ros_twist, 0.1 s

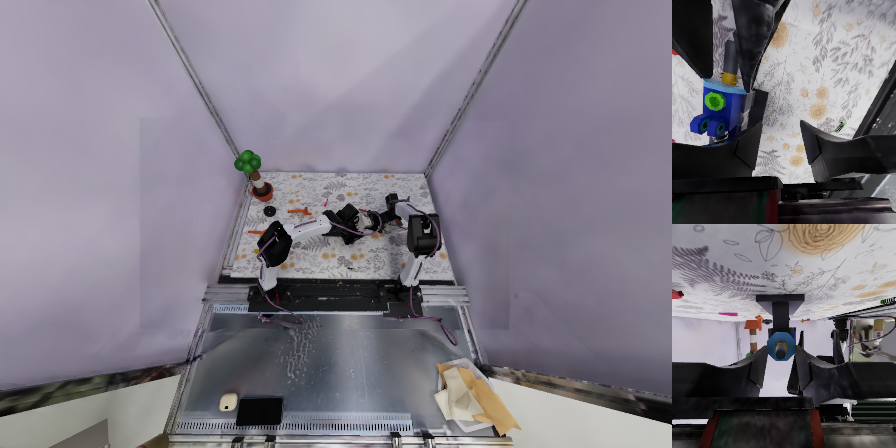R 341 -134 88, 1 71 -70, -100 3 2, 46. L 267 -78 80, 16 -52 -84, -96 -29 0, 60. Camera -175 -4 972, 50 0 -87, 1 -100 0

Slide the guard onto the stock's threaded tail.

right_twist: {linear: {x: -0.021, y: 0.001, z: 0.019}, angular: {x: 0.04, y: 0.04, z: 0.04}}
right_gripper: {position: 0.060}
left_twist: {linear: {x: 0.000, y: 0.000, z: 0.000}, angular: {x: 0.00, y: 0.00, z: 0.00}}
left_gripper: {position: 0.060}
